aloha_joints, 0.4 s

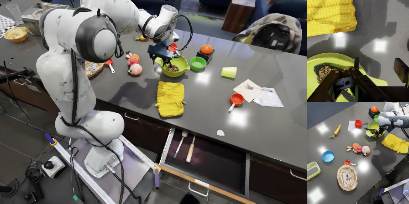R joints 36 8 -30 -119 14 123 -24, 550 91 136, -5 11 -99, -36 92 12, 60. Camera -36 -342 796, 43 35 -83, 63 -78 0
[0.629, 0.147, -0.526, -2.080, 0.245, 2.155, -0.414, 0.68]

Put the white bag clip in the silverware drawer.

[0.811, 0.211, -0.281, -1.994, 0.137, 2.149, -0.413, 0.68]
